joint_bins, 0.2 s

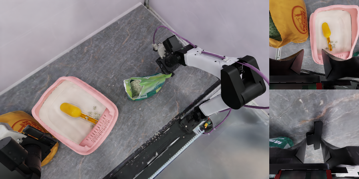R joints -10 93 51 -31 -2 -10, 293 -350 27, 30 -1 -95, 1 -100 1, 46. L joints -11 74 81 -56 -16 -18, 320 282 264, 66 15 -73, 23 -97 0, 55. Camera 147 -2 801, 21 -16 -96, -62 -78 0

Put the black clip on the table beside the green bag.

128 127 128 129 128 128 0 128 128 128 128 128 128 174
